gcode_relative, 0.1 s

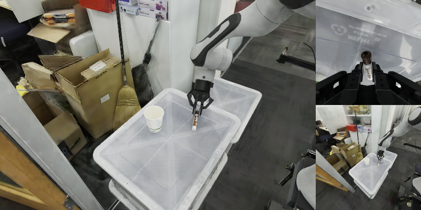R 473 -210 32, -16 62 -77, -97 -26 0, 16. Camera 227 410 727, 44 -56 -70, -82 -58 -5

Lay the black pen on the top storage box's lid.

G91 G1 X0.0 Y0.0 Z0.0 A0.0 B0.0 C0.0 S0.5
